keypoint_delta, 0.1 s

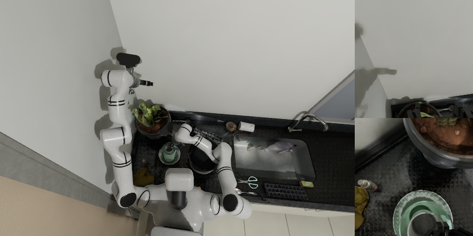R -19 1179 479, -21 97 15, 64 2 77, 5. L -155 759 649, 15 78 61, 97 -1 -23, 62. Camera 1358, 1 86 50, 100 -2 0

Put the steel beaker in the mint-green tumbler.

R501504500503501503497500496
